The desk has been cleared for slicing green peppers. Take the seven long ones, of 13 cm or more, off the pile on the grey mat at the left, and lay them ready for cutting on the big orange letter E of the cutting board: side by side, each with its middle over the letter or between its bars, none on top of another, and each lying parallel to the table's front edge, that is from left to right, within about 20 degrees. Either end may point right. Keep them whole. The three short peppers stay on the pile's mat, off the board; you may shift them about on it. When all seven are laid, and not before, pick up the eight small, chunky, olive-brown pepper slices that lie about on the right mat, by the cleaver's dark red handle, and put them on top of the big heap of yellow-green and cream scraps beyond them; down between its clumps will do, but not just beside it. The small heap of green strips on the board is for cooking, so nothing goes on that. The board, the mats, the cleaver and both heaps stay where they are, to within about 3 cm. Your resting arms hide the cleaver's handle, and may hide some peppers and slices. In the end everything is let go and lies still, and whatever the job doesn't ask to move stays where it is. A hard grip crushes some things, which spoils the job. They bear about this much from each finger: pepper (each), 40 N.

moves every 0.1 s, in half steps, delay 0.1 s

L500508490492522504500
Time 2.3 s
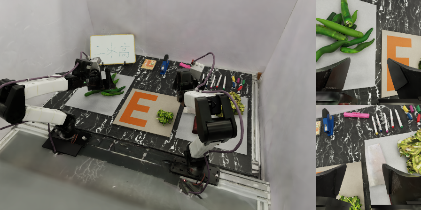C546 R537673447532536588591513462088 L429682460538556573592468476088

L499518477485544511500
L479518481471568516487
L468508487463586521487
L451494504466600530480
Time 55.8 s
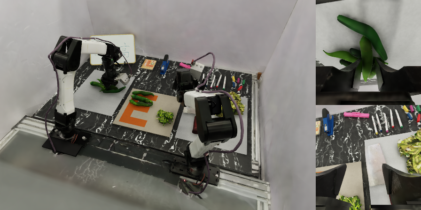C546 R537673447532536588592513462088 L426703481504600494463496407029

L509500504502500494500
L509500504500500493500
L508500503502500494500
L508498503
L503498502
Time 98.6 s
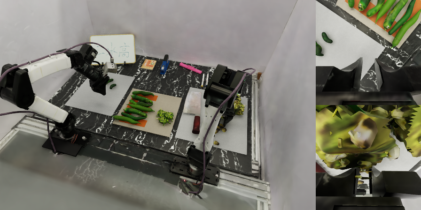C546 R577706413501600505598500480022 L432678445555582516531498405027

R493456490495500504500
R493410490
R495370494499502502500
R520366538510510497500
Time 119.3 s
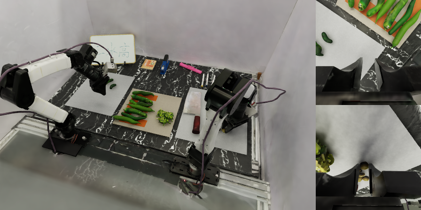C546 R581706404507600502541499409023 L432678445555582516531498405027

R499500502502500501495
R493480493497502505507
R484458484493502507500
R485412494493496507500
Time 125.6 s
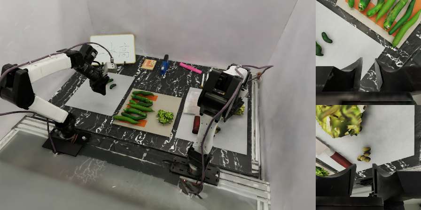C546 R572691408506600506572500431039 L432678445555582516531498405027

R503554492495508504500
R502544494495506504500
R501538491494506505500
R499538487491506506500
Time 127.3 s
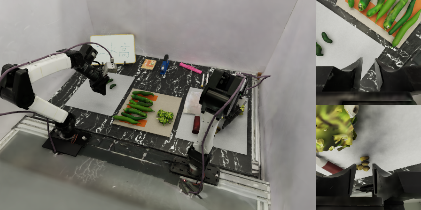C546 R573701407505600505572499431039 L432678445555582516531498405027

R498536503500488500500
R496526502500490500500
R498512503501492498500
R498506506501492498500
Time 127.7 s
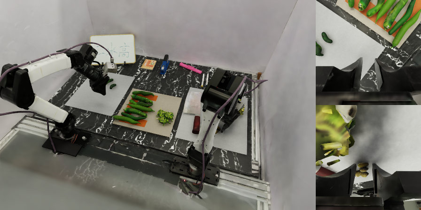C546 R573705406505600504573499432039 L432678445555582516531498405027

R498502506500492500500
R498502503500492500500
R496502502500492500500
R496502502500492500500
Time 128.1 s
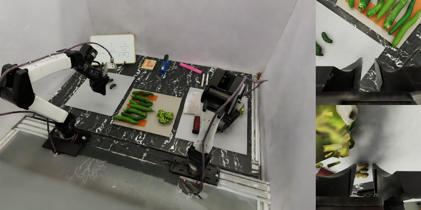C546 R573706406505600504574499432039 L432678445555582516531498405027

R496502502500494500500
hold
R499502502500498500495
R497502500500498500495
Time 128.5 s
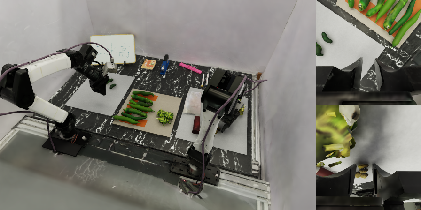C546 R573706406505600505575500434039 L432678445555582516531498405027

R497502500500498500494
R497502500500500500494
R497502500500500500495
R500502500500500500494
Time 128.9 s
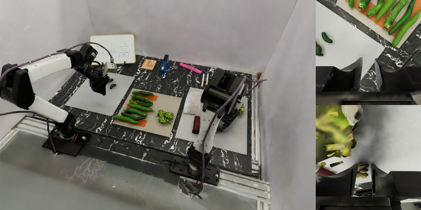C546 R573706407505600505576500435032 L432678445555582516531498405027

R500502500500502500494
R500502500500502500494
R500502500500502500494
R498502499499500502494
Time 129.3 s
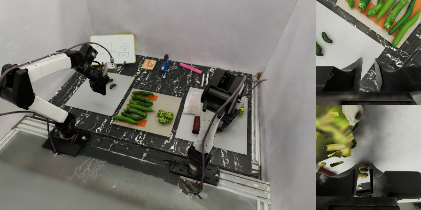C546 R573706407505600505576499435025 L432678445555582516531498405027

R500502500499500502494
R500502500499500502494
R500502500499502502495
R500502500499502502495
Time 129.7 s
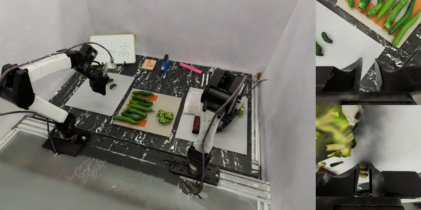C546 R573706407505600505576499435022 L432678445555582516531498405027

R494482491495502504507
R488464482491504506500
R489422485491502506500
R492382494494502505500
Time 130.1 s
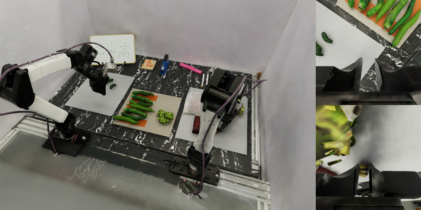C546 R572705405503600502576499435022 L432678445555582516531498405027

R511360547504494498500
R519358584510488493500
R520396617510480493500
R520442631506476495500
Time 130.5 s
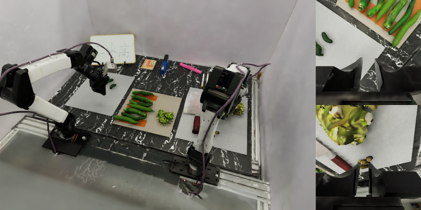C546 R575688415506600508578500438022 L432678445555582516531498405027

R518482623500474497500
R519490616500474497500
R521482603503478495500
R522474594508482496500
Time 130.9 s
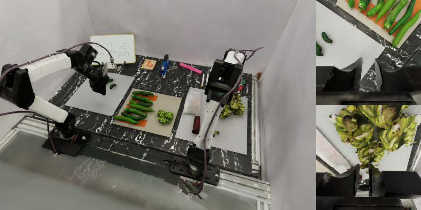C546 R579687440507599511587500450022 L432678445555582516531498405027

R518488572508486496500
R515504555505490496500
R508514527501492498500
R504514515
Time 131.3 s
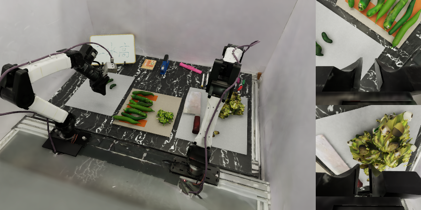C546 R581690449507599513589499455022 L432678445555582516531498405027

R506498509
R507488507505498496500
R507484505
R507482505
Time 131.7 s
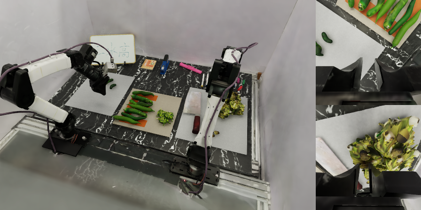C546 R581692450507599512590499456022 L432678445555582516531498405027

R505482506
R505482506
R505482506
R505484506
R504484505
R503488502
R503490500
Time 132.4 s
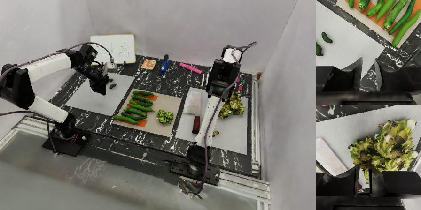C546 R581691451507599514590499457022 L432678445555582516531498405027

R501492498
R501492498
R500494497
R500494497
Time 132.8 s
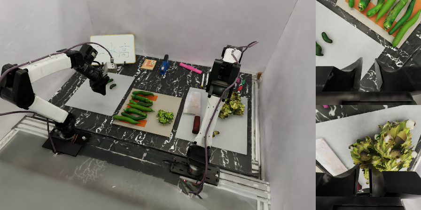C546 R581691451508599514590499457022 L432678445555582516531498405027

R500494497
R500494497
R500494497
R501494498
R501496498
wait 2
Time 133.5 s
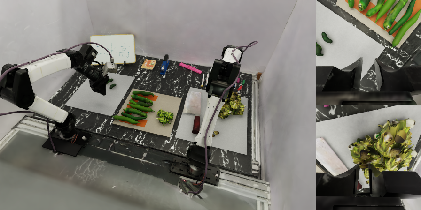C546 R581690451508599514590499457022 L432678445555582516531498405027

hold
hold
hold
hold
R500504500500502500518
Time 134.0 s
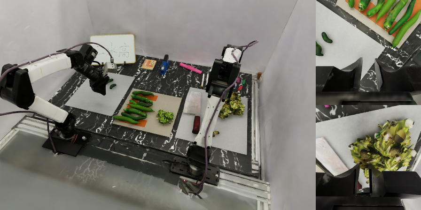C546 R581690451508599515590499457022 L432678445555582516531498405027

R500504500500502500518
R500504500500502500515
hold
hold
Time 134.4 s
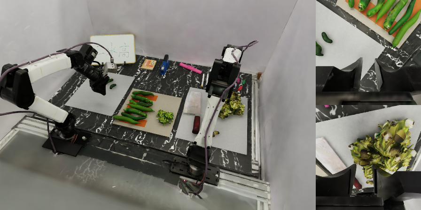C546 R581690451508599515590499457040 L432678445555582516531498405027

hold
hold
R500480497500506500500
R498460496499510502500
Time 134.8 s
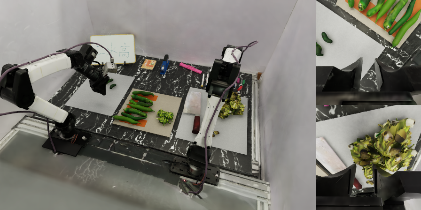C546 R581690451508599514590499456040 L432678445555582516531498405027

R493450458500540503500
R487446425503570502500
R476468371498596506500
R478486347498614506500
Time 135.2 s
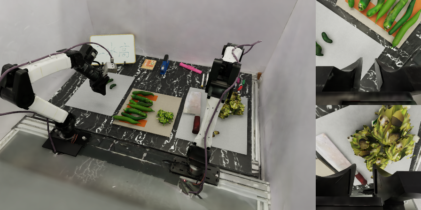C546 R578685444509599512581500442040 L432678445555582516531498405027

R484504342500622507500
R485518345499622509500
R489534363501612508500
R492544377503602507500
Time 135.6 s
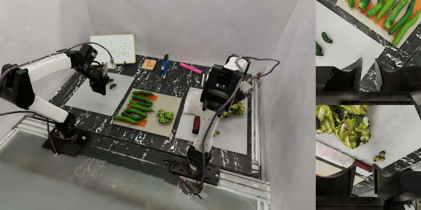C546 R573683417509599505538501407040 L432678445555582516531498405027

R498566416504572505500
R501580450502548504500
R502574480500524503500
R500562493497512505500
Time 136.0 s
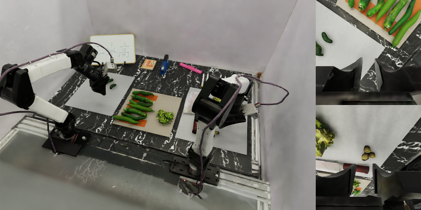C546 R570693400508600501502501400040 L432678445555582516531498405027

R503538500498506503500
R506524502498504503500
R503518500497502505500
R501518496495502507500
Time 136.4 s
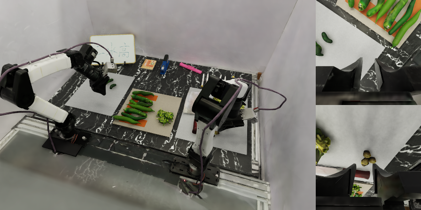C546 R571696401510599503500503400040 L432678445555582516531498405027

R497518493493502507500
R497518493493502507500
R496514492493502507500
R499508494497502505500
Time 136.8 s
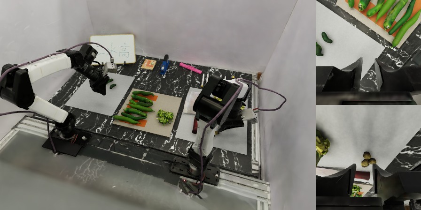C546 R571698401508600501500501400040 L432678445555582516531498405027

hold
hold
R496498499
R496498499
